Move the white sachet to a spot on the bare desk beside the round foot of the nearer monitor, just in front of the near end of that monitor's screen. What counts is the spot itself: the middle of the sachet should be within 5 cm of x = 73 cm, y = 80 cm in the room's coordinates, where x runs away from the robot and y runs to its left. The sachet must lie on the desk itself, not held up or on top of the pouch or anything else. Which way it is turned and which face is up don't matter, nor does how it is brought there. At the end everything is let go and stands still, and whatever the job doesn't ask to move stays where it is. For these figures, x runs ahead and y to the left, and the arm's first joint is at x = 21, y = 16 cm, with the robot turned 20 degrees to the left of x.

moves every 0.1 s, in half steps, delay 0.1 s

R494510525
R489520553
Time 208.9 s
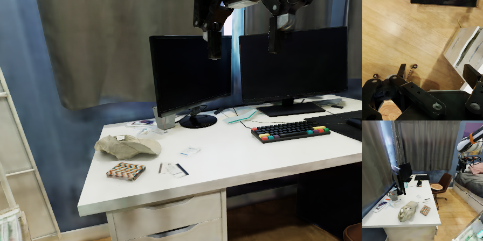C516 R523503328496599490435505576087e412414301

R481540598502498498500
R475554636502496498500
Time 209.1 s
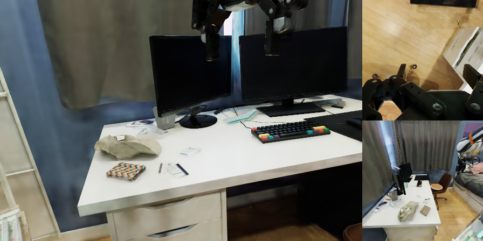C516 R522504331495599490435505575087e413414302

R470566659504496499500
R468572667504496499500
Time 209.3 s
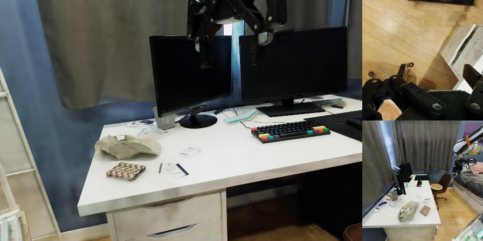C516 R520508341496599490433505574087e414414303

R468576667504496499500
R470576665506496499500
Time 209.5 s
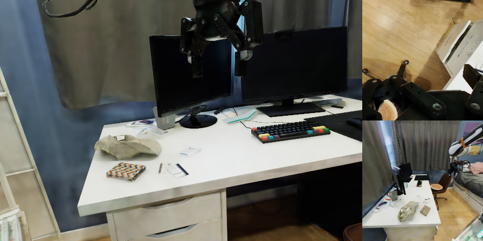C516 R517513354496600491432504573087e417413306

R471578664506496499500
R471578662507494497500
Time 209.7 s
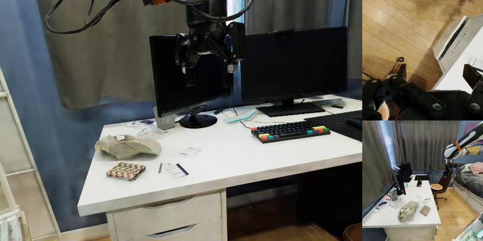C516 R514519366497600492430504571087e421413310

R473580662506494499500
R475580664506494499500
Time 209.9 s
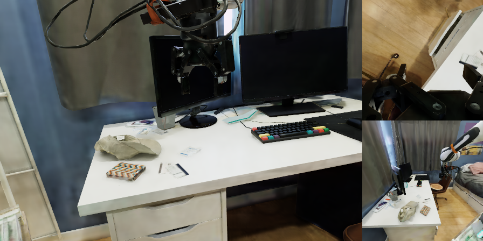C516 R511525377498600493428504569087e425413314

R479580665506496499500
R480584668506496499500
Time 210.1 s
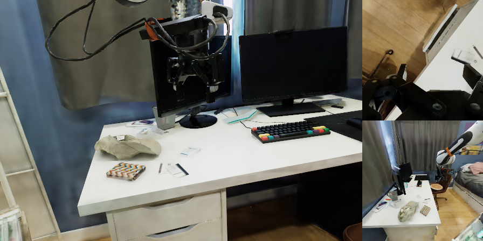C516 R509531389499600494426503567087e429414319

R480588668506496501500
R480594668506496501500
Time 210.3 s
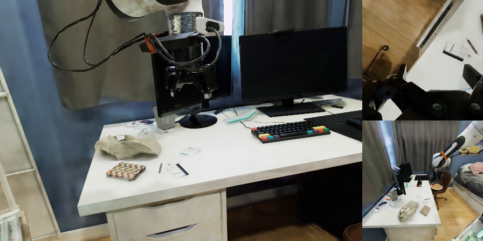C516 R506537400500600495425503566087e434416326

R481600666506496501500
R483604664506496501500
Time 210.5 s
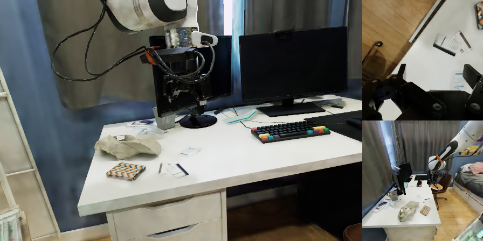C516 R504543412500600497423502564087e439418333

R484610658504496499500
R487616653504496499500
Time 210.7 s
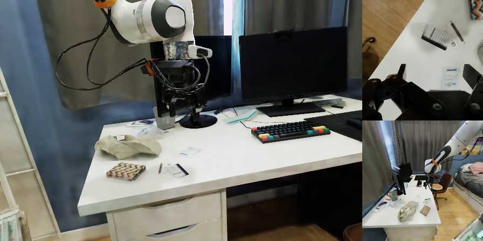C516 R501551423499600498422500563087e444422340

R492620640
R495620628
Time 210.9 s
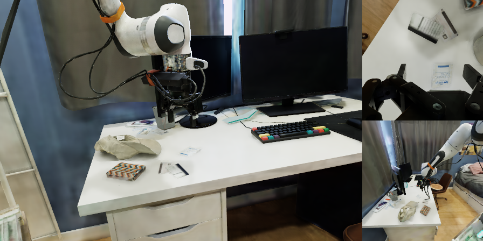C516 R499559433499600500421499562087e448428348

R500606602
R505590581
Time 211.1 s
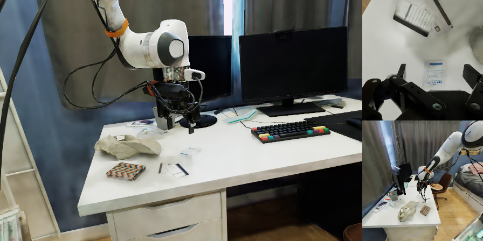C516 R497568441498600500421499561087e451434356

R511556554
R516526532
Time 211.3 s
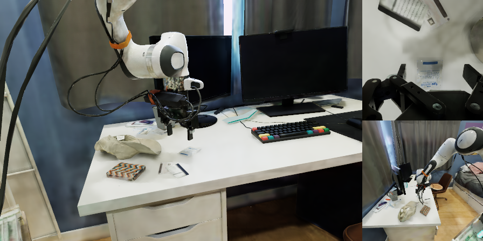C516 R496575446498600500421498561087e454439361

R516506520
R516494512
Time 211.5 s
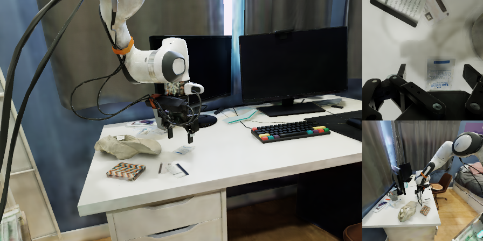C516 R496577448498600500421498561087e455442363

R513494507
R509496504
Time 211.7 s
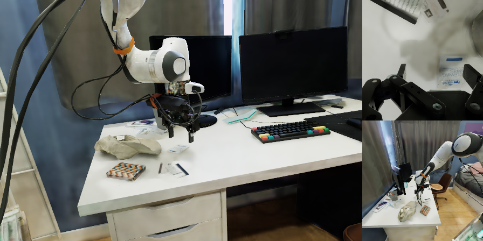C516 R497577449498600501421498561087e455442363

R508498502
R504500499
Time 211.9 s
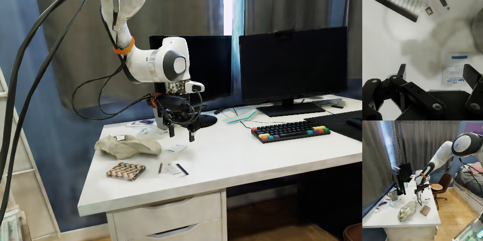C516 R498577450499600501421499562087e455442363

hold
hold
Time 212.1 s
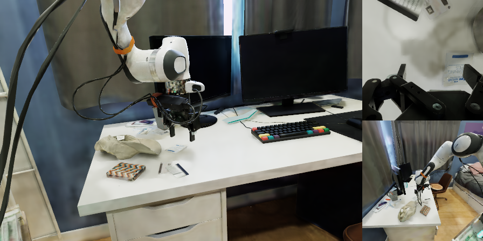C516 R498576450500600500421500562087e455442363

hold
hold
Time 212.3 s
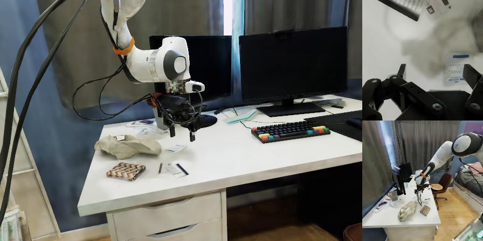C516 R498577450500600500422500562087e455442363

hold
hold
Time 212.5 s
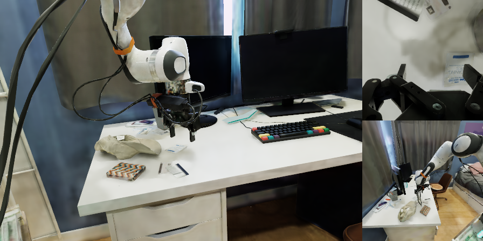C516 R498577450500600500421500562087e455442363

hold
R490502518
R479504539
R466516562
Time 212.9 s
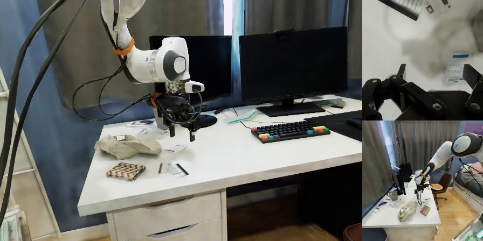C516 R498577451500600500422500562087e455443364

R457526577
R462544572
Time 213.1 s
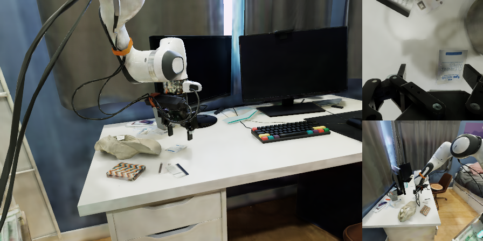C516 R495577455500600500421500562087e454444366

R473558560
R487564540
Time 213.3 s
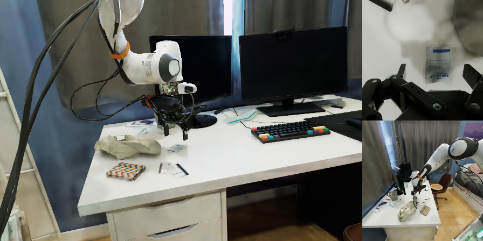C516 R491580460500600500421500562087e453447369

R498562526
R505550515
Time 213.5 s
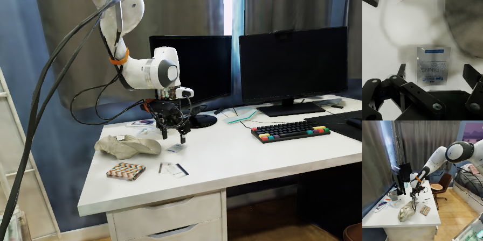C516 R489585463500600500421500562087e453451372

R508538512
R508522510
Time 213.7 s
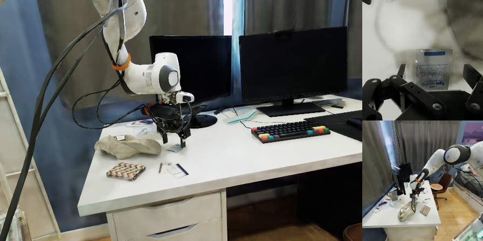C516 R489589463499600499421500562087e454454374

R506510510
R504502509
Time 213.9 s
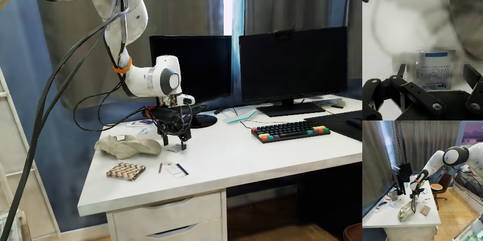C516 R490591463499600498421501562087e454456375

R502500509
R501500506
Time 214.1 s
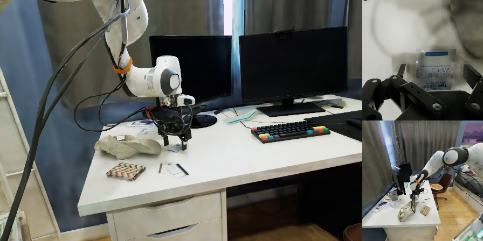C516 R490591464500600499421501562087e455456375

hold
hold
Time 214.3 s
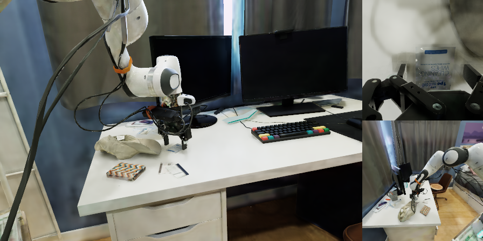C516 R490590464500600499421500562087e455456375

hold
hold
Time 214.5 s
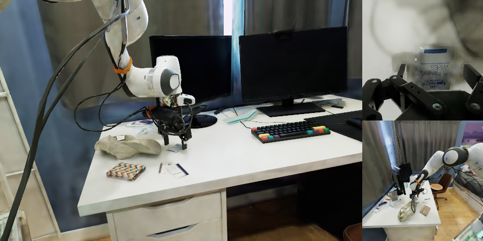C516 R490591465500600500421500562087e455456375

hold
hold
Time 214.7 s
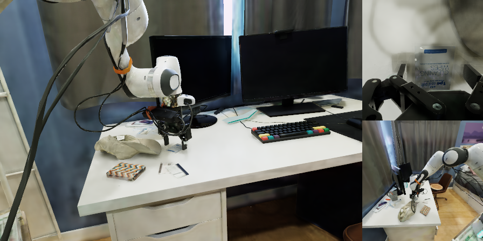C516 R490591465500600500421500562087e455457375

R500498498500502500460
R500498498500502500460
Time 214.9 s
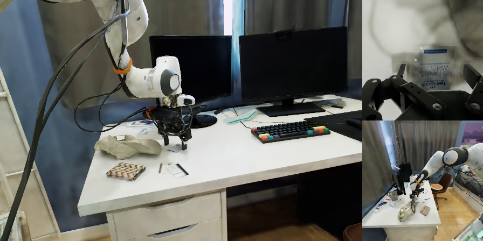C516 R490591465500600500422500562086e455457375

R500498498500500500460
R498498498500500500460
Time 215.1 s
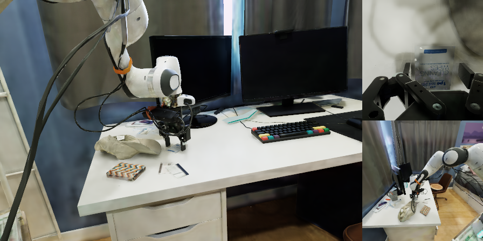C516 R490591465500600500422500562071e455457375

R498500498500500500460
R495504497500500502460
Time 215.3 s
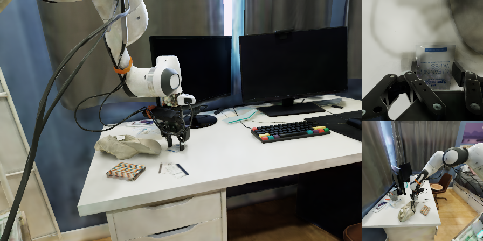C516 R491590465500600500422500562057e455456375

R495504497500500502460
R497504497500500502460
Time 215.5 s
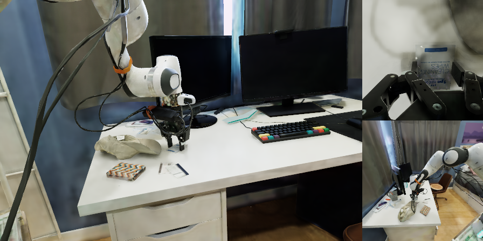C516 R490590465500600500422500562057e455456375

R497504497
R497504497
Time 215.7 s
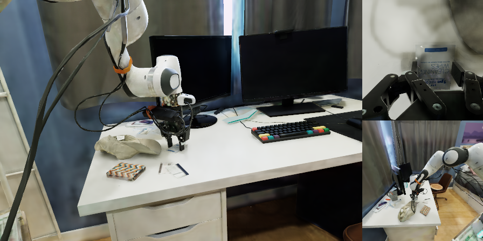C516 R491590465500600500422500562056e454456375

R497504497
R497504497
R502480500
R507458504
R522434519
R538410533
R534418530
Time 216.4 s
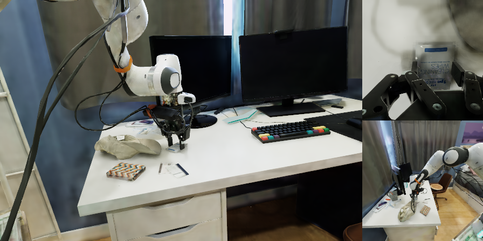C516 R491588466501600501422500563056e454456374

R524436520
R512460509
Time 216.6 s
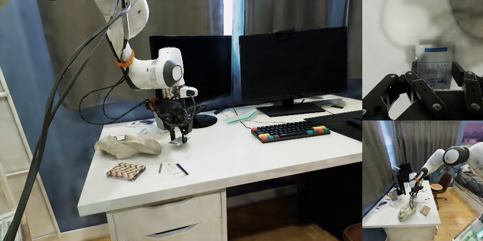C516 R494583469502600501422501563056e454455374

R503476503
R500480500
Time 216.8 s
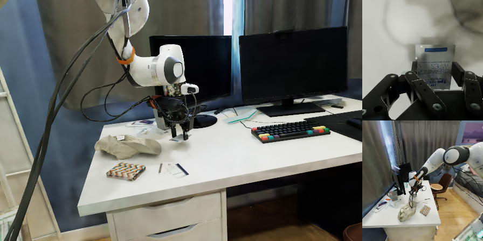C516 R495581469502600501423501563056e455455374

R502480500
R502480502
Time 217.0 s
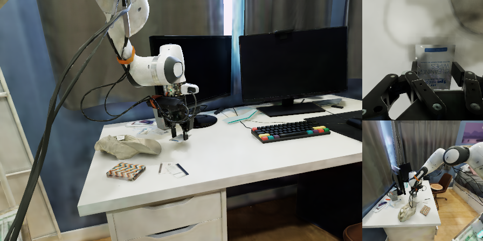C516 R495581469502600500422501563056e455455374

R499484504
R498488502
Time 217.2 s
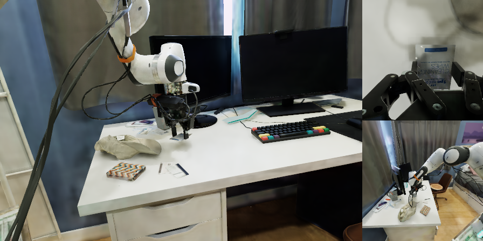C516 R496580469501600500422501563056e455455374

R496494499
R496498499
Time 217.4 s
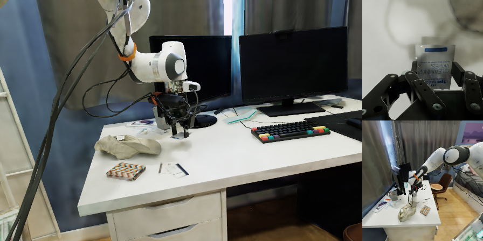C516 R496579469500600500422500562056e455455374

hold
hold
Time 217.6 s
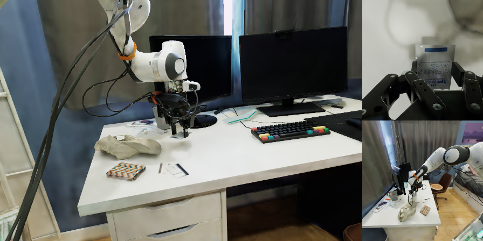C516 R495579469499600500422500562056e455455373

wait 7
R514490513503478497490
R526480530508458493490
R535478546514438491490
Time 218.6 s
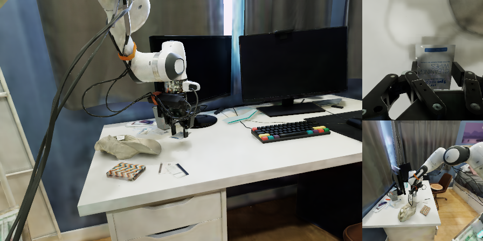C516 R495579470499600500419499559056e455455373

R543478556521426488490
R546488561525420487490
